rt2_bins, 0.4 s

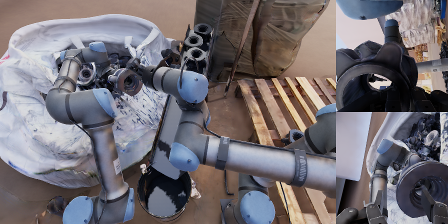R 405 115 743, 69 64 -34, 1 -48 -88, 53. L 465 167 622, -74 -62 26, -8 -30 -95, 11. Camera -123 -14 1148, 63 0 -78, -2 -100 -2

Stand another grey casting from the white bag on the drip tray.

0 128 128 128 128 128 128 98 128 118 136 123 138 131 255
